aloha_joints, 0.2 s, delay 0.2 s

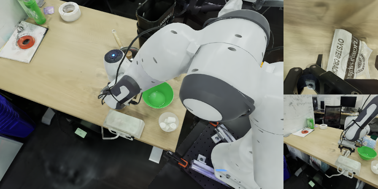R joints 19 33 -10 -122 13 154 63, 557 79 9, -1 0 -100, 91 43 0, 89. Camera 212 314 865, 30 -33 -90, -75 -67 -1
[0.328, 0.578, -0.167, -2.134, 0.220, 2.689, 1.101, 1.00]

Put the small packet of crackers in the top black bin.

[0.329, 0.574, -0.168, -2.137, 0.220, 2.687, 1.101, 0.97]
